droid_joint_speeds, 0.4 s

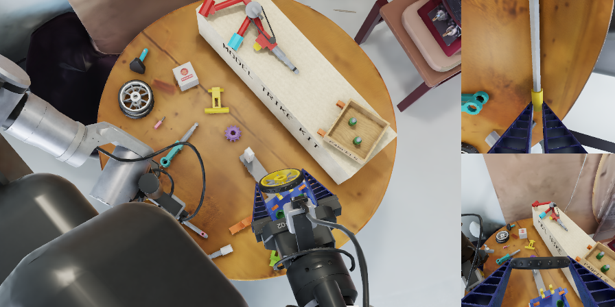R joints -28 -60 64 -118 -36 7 -86, 306 -7 316, 38 83 -41, 91 -41 0, 80. L joints -16 39 -73 -90 22 56 97, 106 190 23, -4 -3 -100, -97 -23 5, 15. Camera 166 -33 1312, 11 12 -99, 74 -67 0

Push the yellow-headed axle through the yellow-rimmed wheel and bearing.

[-0.33, -0.20, 0.36, -0.03, -0.07, 0.03, -0.11, 0.61, -0.27, 0.19, 0.09, -0.45, 0.49, 0.41, 0.20, 1.00]
